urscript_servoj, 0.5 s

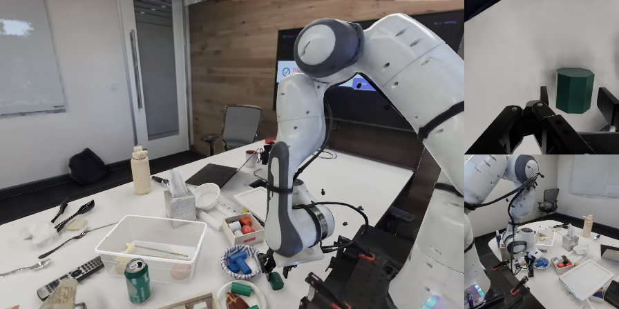R joints -2 47 9 -150 23 199 15, 341 19 35, 1 0 -100, 55 83 0, 55. Camera 79 545 657, 63 -70 -35, -74 -68 3
servoj([-0.0299, 0.8200, 0.1536, -2.6151, 0.4084, 3.4700, 0.2555])
rq_move(97)

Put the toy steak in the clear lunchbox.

servoj([0.2183, 0.5107, 0.0735, -2.7179, 0.5492, 3.2441, 0.2906])
rq_move(83)
